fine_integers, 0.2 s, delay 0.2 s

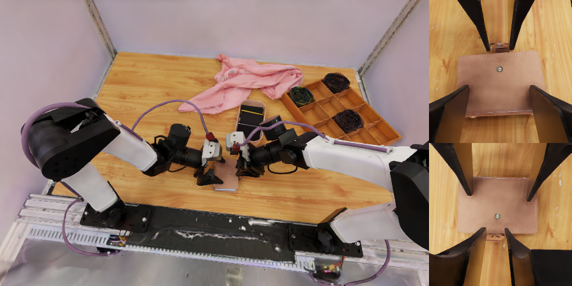R 173 -46 60, -8 76 -65, 100 10 -1, 22. L 174 5 43, 0 -93 -36, -100 0 0, 70. Camera -116 -3 714, 50 5 -86, 11 -99 0
17347,-4621,6007,-16115,-17648,-7330,2229,17365,512,4269,14762,-14749,10126,7003

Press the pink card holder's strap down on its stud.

17652,-4131,6172,-16436,-17525,-7398,3521,16950,975,3035,15177,-14997,9663,7015
